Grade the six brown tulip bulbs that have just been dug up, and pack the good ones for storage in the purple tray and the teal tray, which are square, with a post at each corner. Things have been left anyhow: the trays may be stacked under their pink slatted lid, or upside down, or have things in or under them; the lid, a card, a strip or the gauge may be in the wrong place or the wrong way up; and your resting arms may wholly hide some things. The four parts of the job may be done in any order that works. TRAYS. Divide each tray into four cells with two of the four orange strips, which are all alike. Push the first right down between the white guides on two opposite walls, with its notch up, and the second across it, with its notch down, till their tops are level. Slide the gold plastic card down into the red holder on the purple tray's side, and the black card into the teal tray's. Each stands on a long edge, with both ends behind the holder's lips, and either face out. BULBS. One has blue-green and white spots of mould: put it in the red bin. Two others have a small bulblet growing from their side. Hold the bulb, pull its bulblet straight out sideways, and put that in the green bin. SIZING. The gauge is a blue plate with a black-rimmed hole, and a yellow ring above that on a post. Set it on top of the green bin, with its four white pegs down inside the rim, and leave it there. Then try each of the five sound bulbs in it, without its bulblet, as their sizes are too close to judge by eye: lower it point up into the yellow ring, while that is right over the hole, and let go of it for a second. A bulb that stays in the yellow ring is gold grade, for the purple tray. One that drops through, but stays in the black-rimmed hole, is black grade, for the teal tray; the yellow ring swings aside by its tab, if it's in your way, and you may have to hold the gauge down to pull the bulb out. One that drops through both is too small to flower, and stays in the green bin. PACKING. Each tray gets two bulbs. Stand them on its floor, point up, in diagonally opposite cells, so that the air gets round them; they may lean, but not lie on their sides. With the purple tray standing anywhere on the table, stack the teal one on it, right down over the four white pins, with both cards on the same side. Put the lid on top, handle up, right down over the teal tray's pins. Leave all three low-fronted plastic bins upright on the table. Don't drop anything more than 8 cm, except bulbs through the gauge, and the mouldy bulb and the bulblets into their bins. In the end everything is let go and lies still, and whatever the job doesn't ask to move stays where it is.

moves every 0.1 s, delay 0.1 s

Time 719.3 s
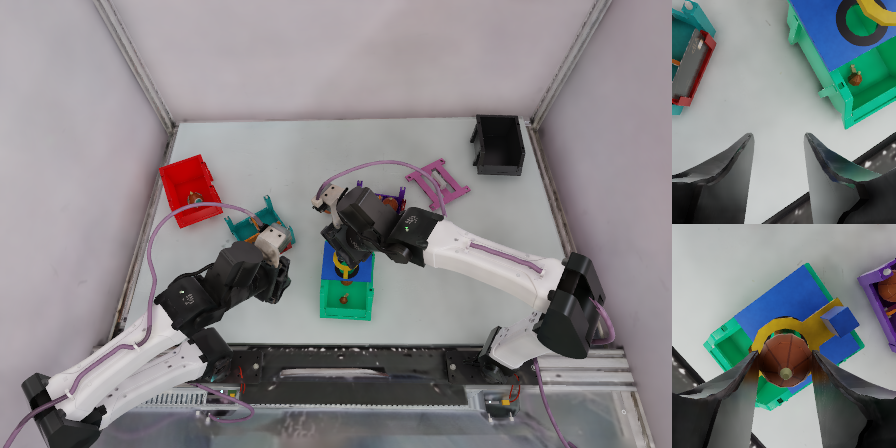C561 R498699342453574547566494575038 L466706332541565565585498448035

R501501498
R501502499
R501502499
R501502499
R501502499
R501502499
R501502499
R501502499
R501502499
R501502499
R501502498
R501507499
R501512499
R501515499
R501517499
R500512499
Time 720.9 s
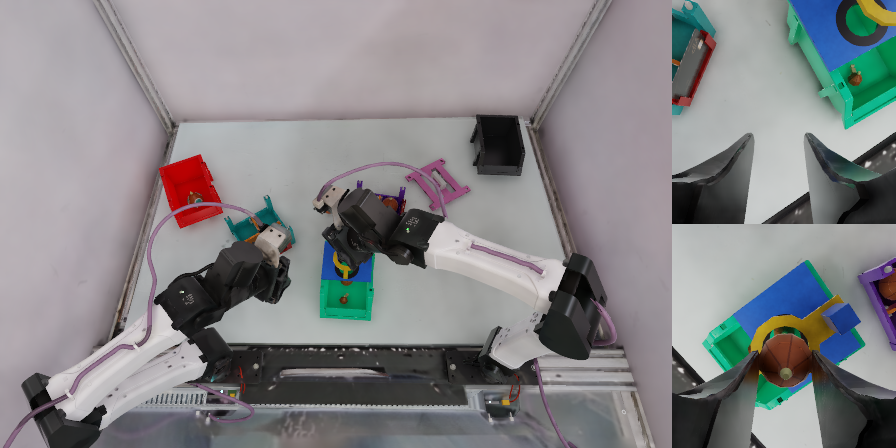C561 R499700342453575547566494575038 L466706332541565565585498448035

R498510501
R498510501
R498512501
R499513500
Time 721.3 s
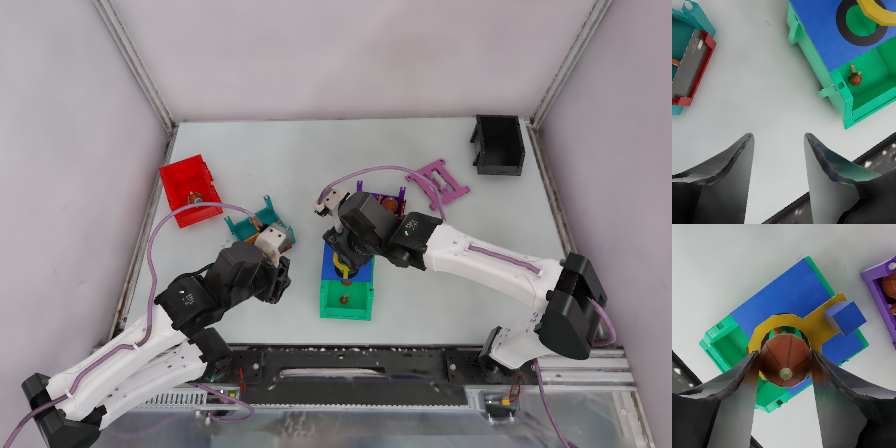C561 R499703341453575547566494575038 L466706332541565565585498448035

R498510500
R498507501
R498504501
R499505501
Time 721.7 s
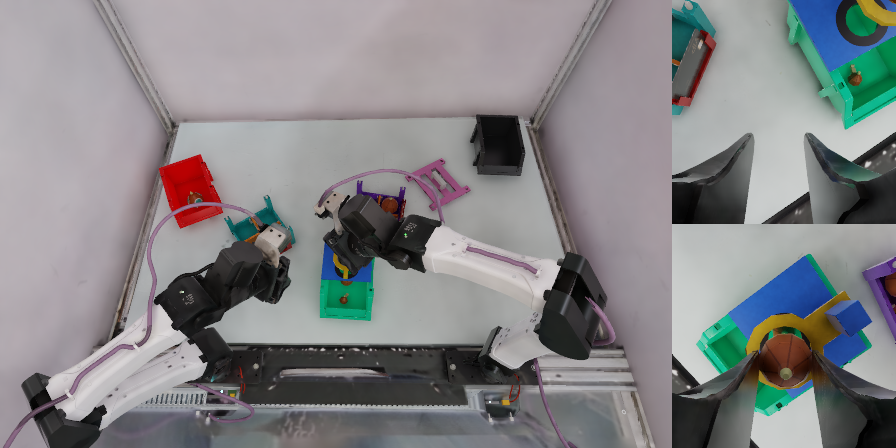C561 R499704341453575547566494575038 L466706332541565565585498448035

R499505500
R499505500
R499505500
R499503500
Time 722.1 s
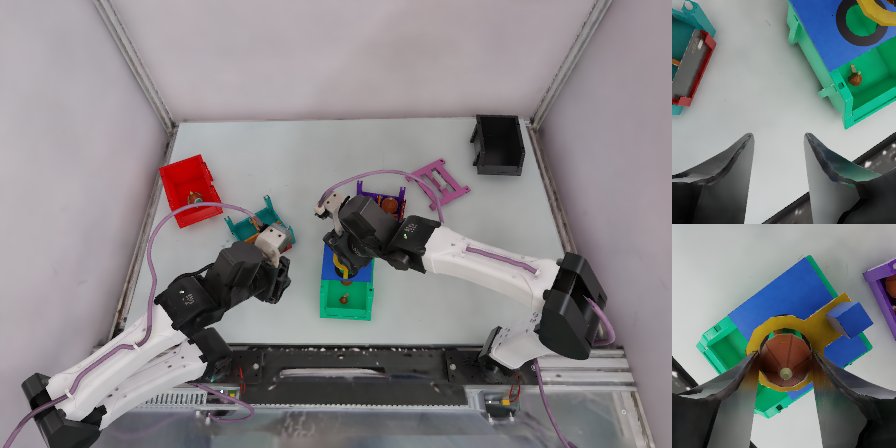C561 R499705342453575547566494575038 L466706332541565565585498448035

R499502500
hold
R500501500500500500515
R500502499500500500515
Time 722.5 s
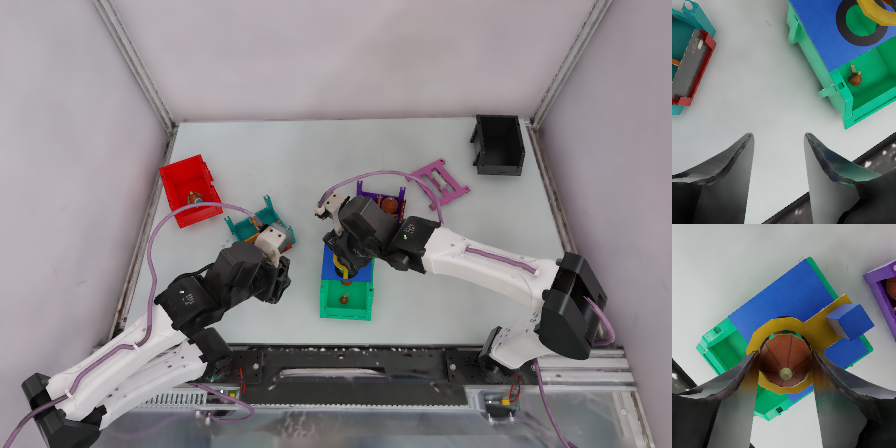C561 R499705342452574548566494575038 L466706332541565565585498448035

R500502499500500500515
R501501499
hold
hold
